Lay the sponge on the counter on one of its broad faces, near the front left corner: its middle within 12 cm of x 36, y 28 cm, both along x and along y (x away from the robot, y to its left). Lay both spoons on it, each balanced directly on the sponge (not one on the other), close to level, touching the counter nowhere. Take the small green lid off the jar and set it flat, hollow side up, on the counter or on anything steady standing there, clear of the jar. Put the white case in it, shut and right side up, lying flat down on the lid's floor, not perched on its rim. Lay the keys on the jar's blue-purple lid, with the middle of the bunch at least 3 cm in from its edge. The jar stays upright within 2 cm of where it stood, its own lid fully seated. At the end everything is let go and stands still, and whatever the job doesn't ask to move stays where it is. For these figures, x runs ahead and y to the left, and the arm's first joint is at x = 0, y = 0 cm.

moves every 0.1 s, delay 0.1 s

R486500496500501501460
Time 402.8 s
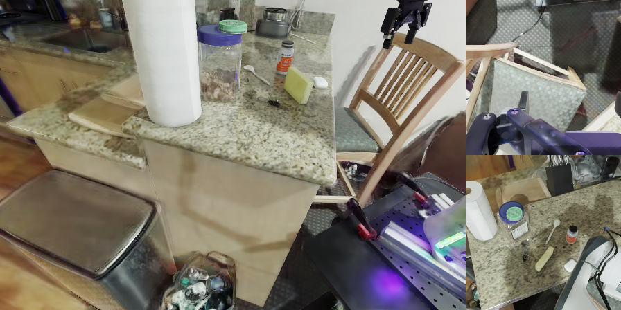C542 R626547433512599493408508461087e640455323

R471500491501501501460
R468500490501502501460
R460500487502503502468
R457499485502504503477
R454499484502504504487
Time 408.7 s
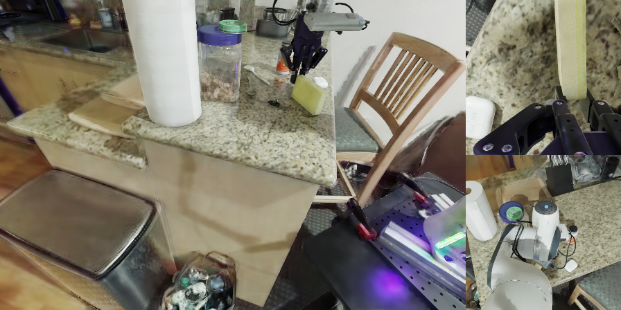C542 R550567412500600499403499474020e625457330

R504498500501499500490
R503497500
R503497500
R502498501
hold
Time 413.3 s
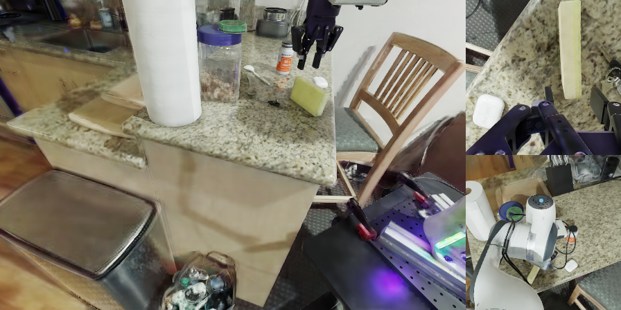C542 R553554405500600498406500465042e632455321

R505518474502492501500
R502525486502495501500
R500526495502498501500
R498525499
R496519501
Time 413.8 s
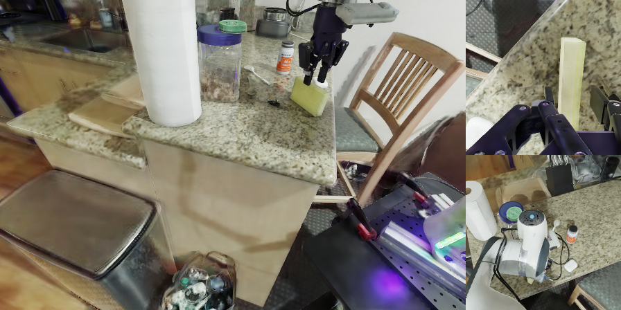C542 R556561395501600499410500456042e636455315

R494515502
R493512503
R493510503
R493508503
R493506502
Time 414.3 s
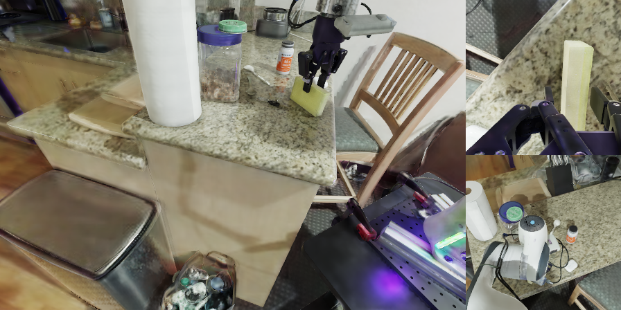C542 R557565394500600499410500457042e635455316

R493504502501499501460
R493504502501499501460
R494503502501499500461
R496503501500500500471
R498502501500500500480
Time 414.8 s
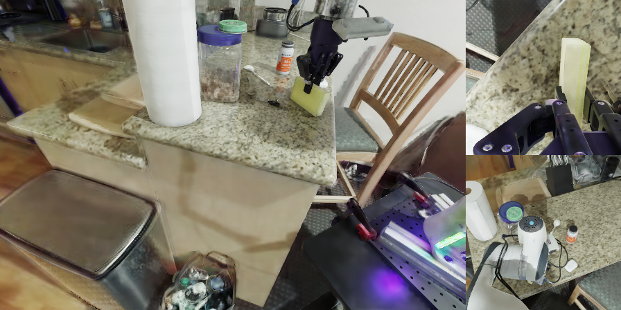C542 R555566395500600500410500456020e634455317

R499500502500500500488
R500499502500500500488
R500499502500500500488
R500499501
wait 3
R500487501
R500475501
R501461501
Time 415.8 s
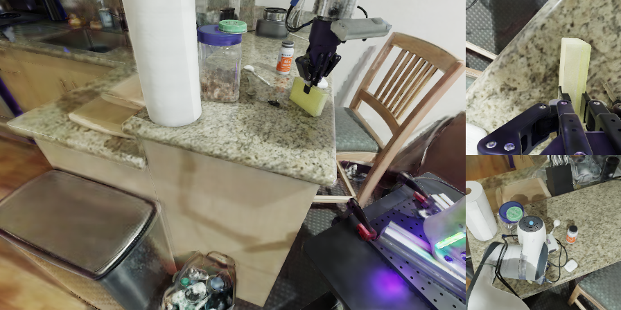C542 R554566395499600500410499456013e634455317

R504450498
R506459496
R507472495
R508486494
R508495495
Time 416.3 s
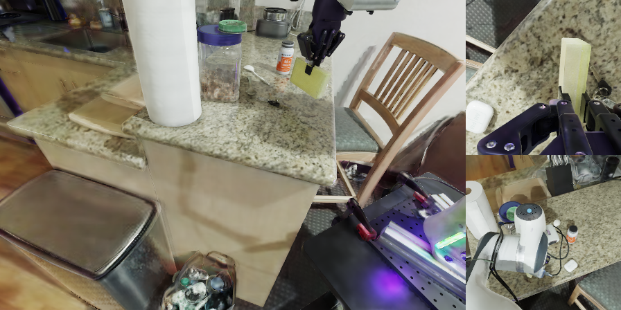C542 R553554396498600502410499455013e636455314

R508497495
R508497495
R506496496
R504496498
R502497499
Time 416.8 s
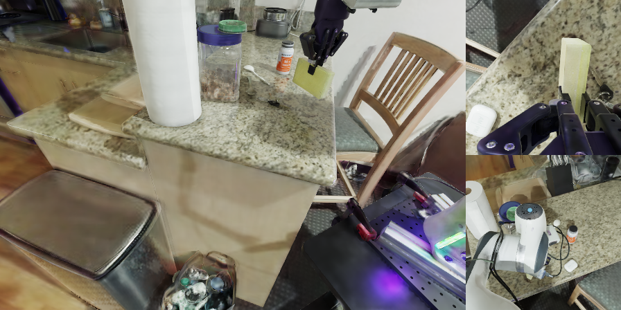C542 R555553395500600500410500456013e637455314

R501498499
hold
hold
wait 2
R495502493494495501490
R490504486489489503490
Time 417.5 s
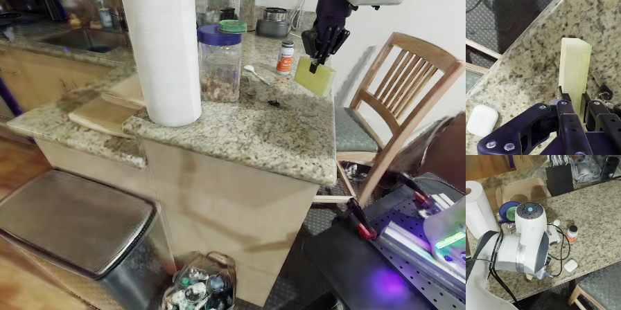C542 R555552395500600499411499455013e637455313

R486504482484485505490
R482506481482483506490
R480507481481482506490
R479508482481482507490
R478508482482482508490
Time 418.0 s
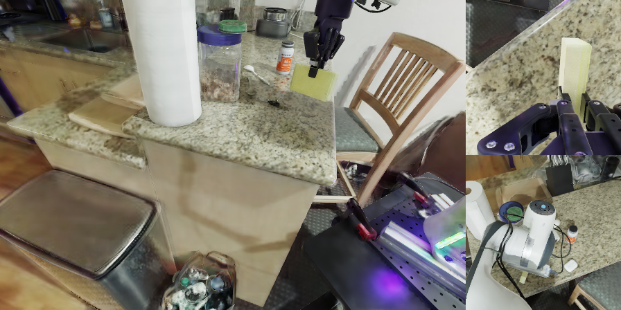C542 R552553387495598481420485442013e636455316

R478508482482483508490
R479508482482483509490
R479508482482483510490
R479509482482483511490
R480509482483484511490
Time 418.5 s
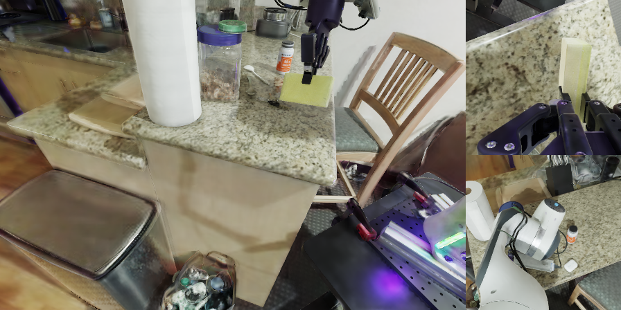C542 R546554378489589455440458432013e630455325

R480510483483485512490
R481511483483485512490
R481513483483486513490
R482514484483486514490
R483517484483487515490
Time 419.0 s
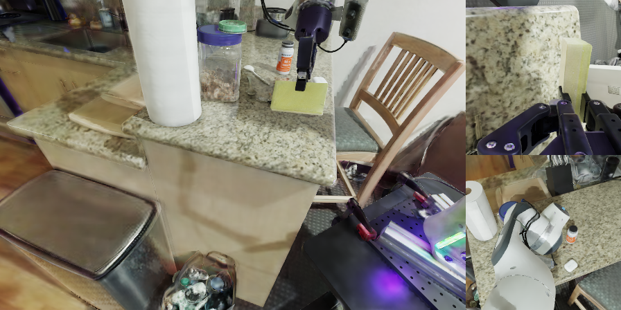C542 R540555369485574434464434434013e624458333

R484518485483488515490
R487522489486491512490
R489524493490493508490
R492524495493495505490
R494520497495497503490
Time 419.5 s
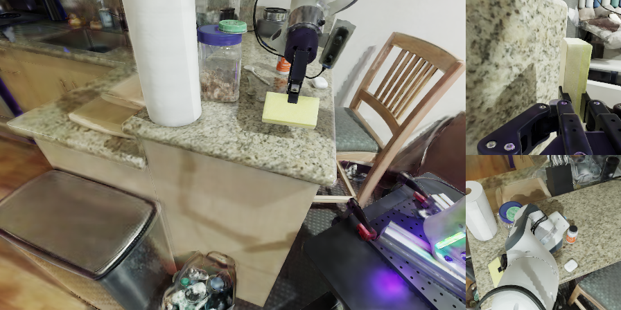C542 R535561363482558420486418444013e617461341

R496517498497498501490
R497515499
R498515500
R498516501
R498517501
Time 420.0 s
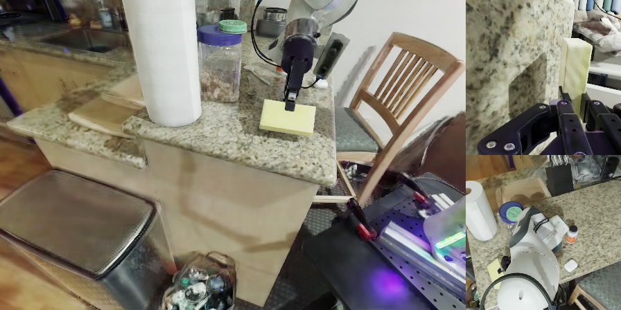C542 R534564362482554418491416447013e614463345

R497517501
R497515502
R497513502
R497512502501501497490
R497511502501501497490
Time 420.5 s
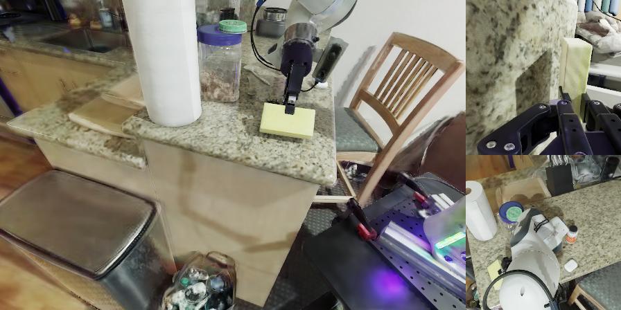C542 R535566362483553417491415448013e613464346

R497510502501501497490
R498508502
R499505502
R500502501
hold
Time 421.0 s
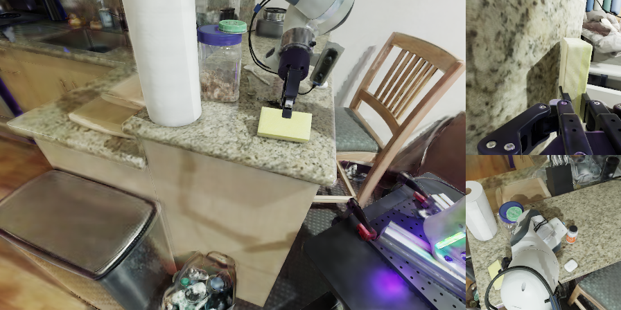C542 R534569362483553417490416448013e612465347

hold
R502499500
R502500500
R503500500
R503500500
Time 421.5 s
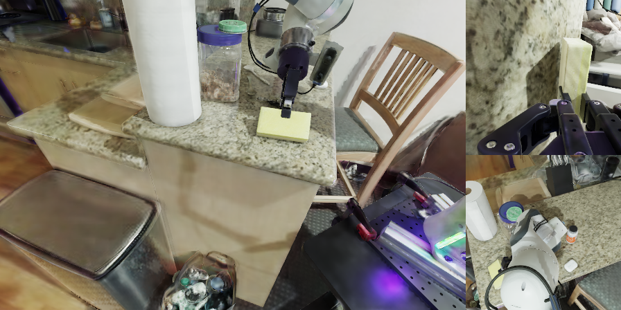C542 R533569363483554417488416448013e612465347

R502500500
hold
hold
hold
R501499500500500501528
R501499500500500501528
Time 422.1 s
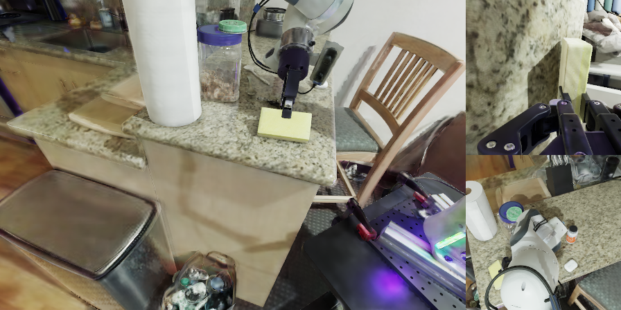C542 R534569363484554418488416447013e612465347

R501499500500500501527
R500499499500500501518
R500499499500500501509
hold
hold
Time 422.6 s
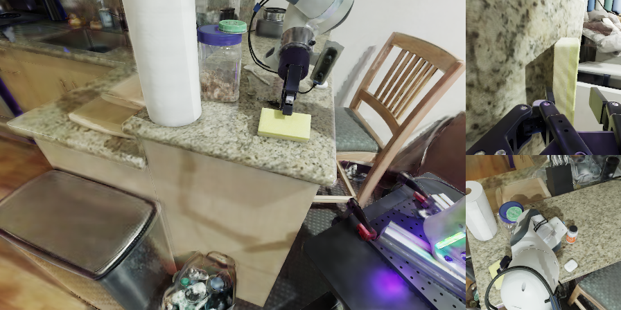C542 R534569363483554418488416447041e612465347

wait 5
R503487512501500502500
R506474525501500503500
R503451528504501511540
R501431526506501517540
R497418515508502522540
R493411505508502524535
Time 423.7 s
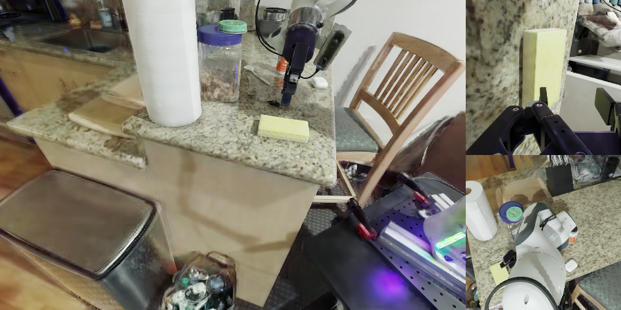C542 R534561370478556420494418444052e616463345

R491410496508502525526
R492413492508502526517
R493417490509502526508
R494418490509502526500
R494419491509503526500
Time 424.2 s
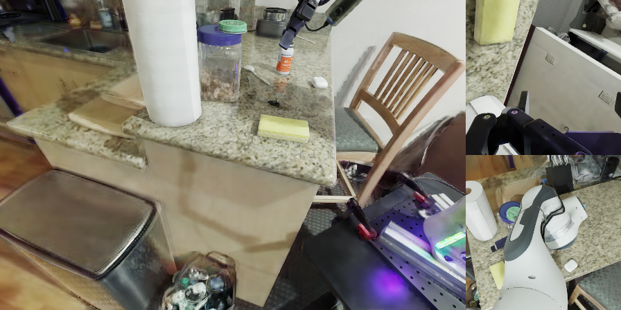C542 R529525371456556430518429432087e629456329

R493419493510503526500
R490436503510504526500
R488452514511504527500
R488484527510504524500
R488508536508503521500
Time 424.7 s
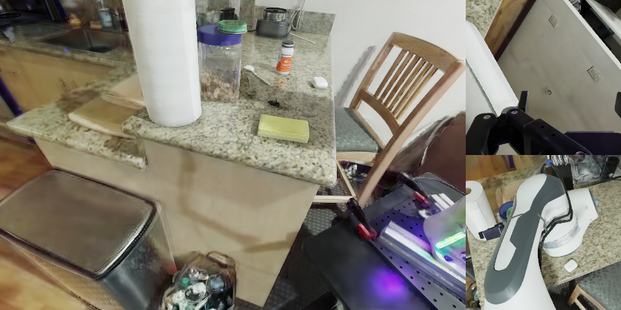C542 R526500370439550439533446422087e638455317

R488523541507503518500
R489522535504502514500
R488523536505502514500
R487522538506502514500
R486524542507502516500
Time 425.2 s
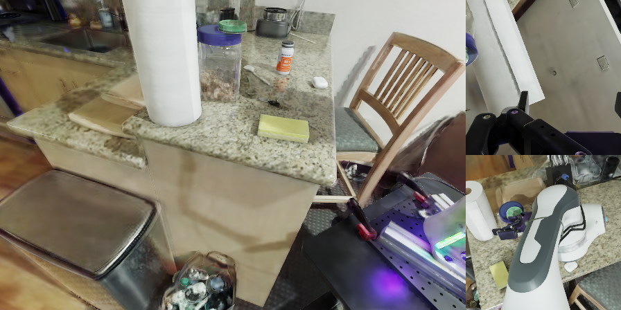C542 R523506383426542447540463416087e637455321

R488519535505502513500
R488521537505502513500
R487522540506502514500
R486524544507502515500
R487520538506502513500
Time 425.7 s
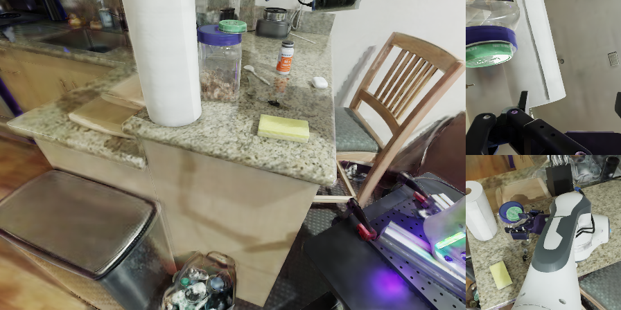C542 R520515395419534452542477412087e632456328

R487520538506502512500
R486517537506502512500
R486514536506502511500
R487513533505502510500
R487511530505501508500
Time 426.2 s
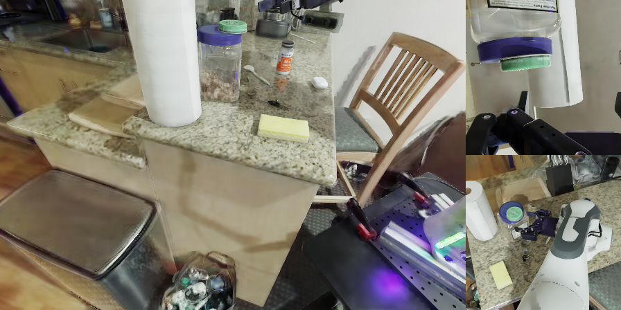C542 R518522405413526457541489410087e628458336

R489507523503501506500
R490505520503500506500
R490503519503500505500
R491503518503501505500
R491504518502501505500
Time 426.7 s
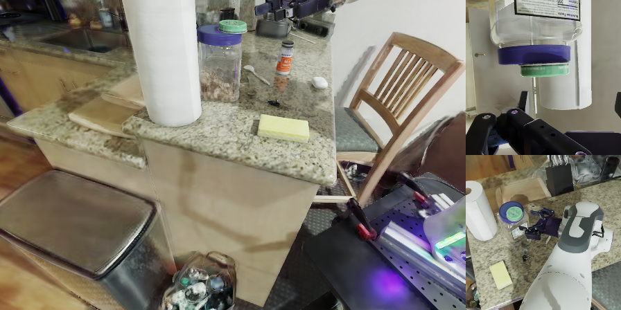C542 R517526410412523459540495409087e625459341

R492505518502501505500
R492505519502501505500
R492504517502500505500
R492502514501500504500
R492501512501499503500
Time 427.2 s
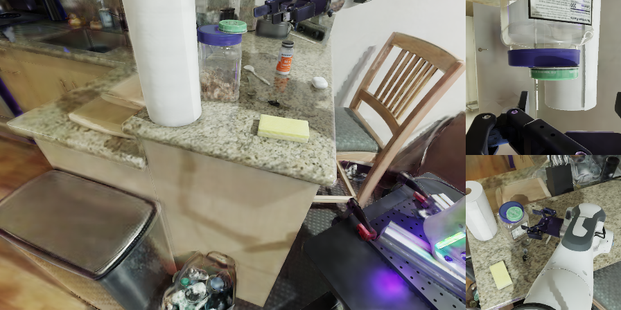C542 R516527413410521461539498408087e624460343

R493499510
R494499509
R494499508
R494499508
R495500507
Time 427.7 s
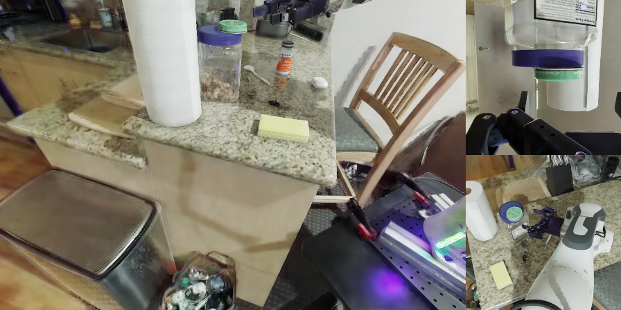C542 R516528414410521461539499408087e623461344

R496500504
R497500501
R498499499
R499498498
R500498497
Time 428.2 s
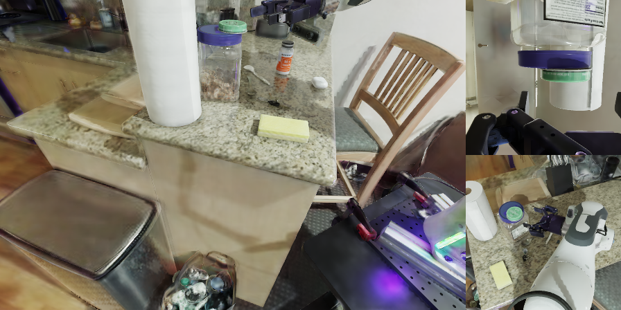C542 R514528416410519461540499408087e622462346

R501498498
R501499498
R502499498
R502499498
R502499498
R501499498
R488501492
R474504486
R468506484
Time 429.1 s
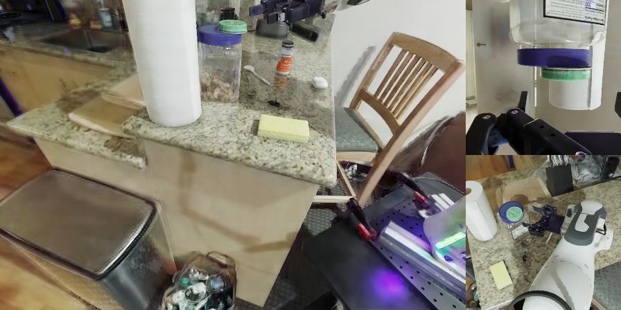C542 R513527415410519460541500409087e621462346

R462511484
R460514486
R465515491500503498500
R471515494500503498500
R480512500
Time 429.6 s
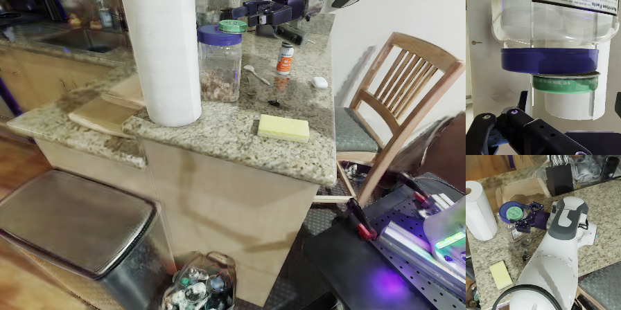C542 R501528407411518459542499409087e618462345

R486510504
R491508506
R493507507
R493507507501502499460
R493507507501502499460
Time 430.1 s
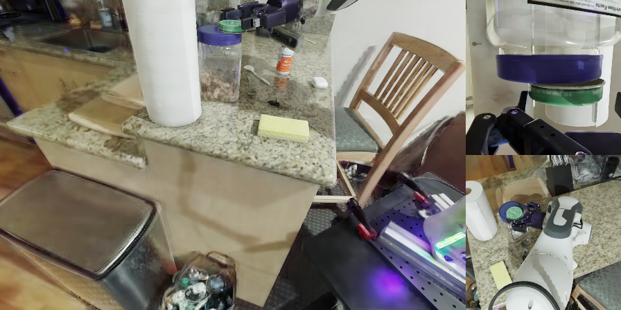C542 R498529406410518459541499409086e617463345

R493507507501502499460
R494506506501501499460
R496505504501501499460
R498505504501500499460
R500505503500500499460
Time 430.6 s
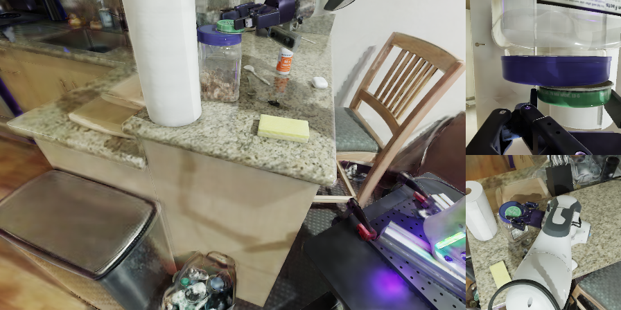C542 R496530407410518460540499408070e617463346

R502505502
R502505501
R503505500
R503505500
R508486502
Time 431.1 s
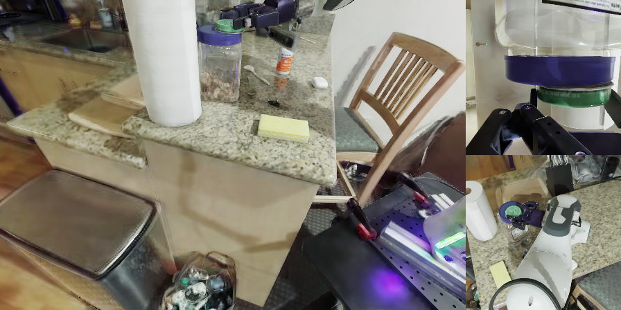C542 R496530408410518461540499408070e616463346

R513468504
R513468503
R510469499
R507475494
R505480491
